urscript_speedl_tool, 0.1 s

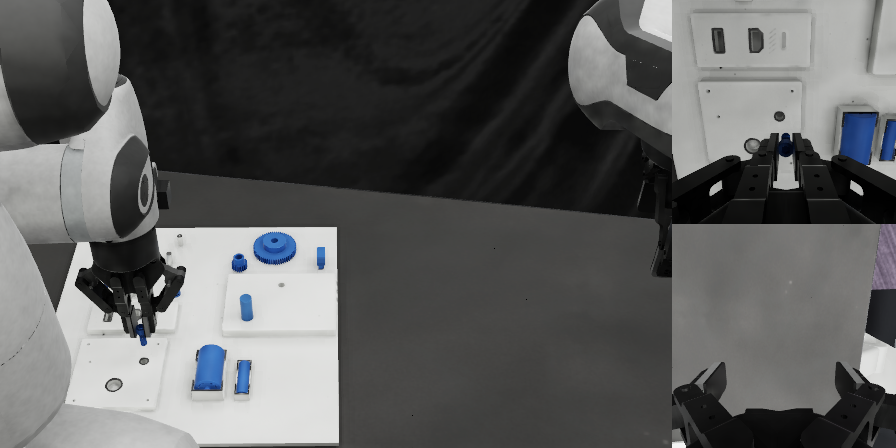R 314 593 647, 2 100 2, -11 2 -99, 85. L -240 815 736, 1 100 -8, 100 -1 1, 11. Camera 908, 0 67 75, 100 0 0

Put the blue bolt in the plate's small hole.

speedl(in_tool([0.000, 0.000, 0.000, 0.00, 0.00, 0.00]), a=5) # right
rq_move(0) # right
speedl(in_tool([-0.001, -0.006, 0.033, -0.02, 0.02, 0.01]), a=5) # left
rq_move(255) # left
